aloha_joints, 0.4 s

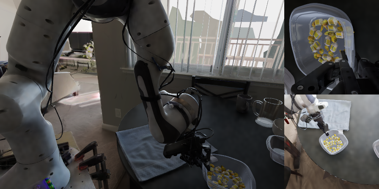R joints -19 31 -7 -126 -118 162 58, 519 -262 47, 34 -52 -78, -44 65 -62, 16. Camera 55 -508 557, 51 76 -40, 83 -55 0
[-0.333, 0.533, -0.114, -2.191, -2.064, 2.825, 1.007, 0.18]

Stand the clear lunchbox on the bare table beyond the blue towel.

[-0.324, 0.403, -0.125, -2.275, -1.942, 2.839, 0.867, 0.00]
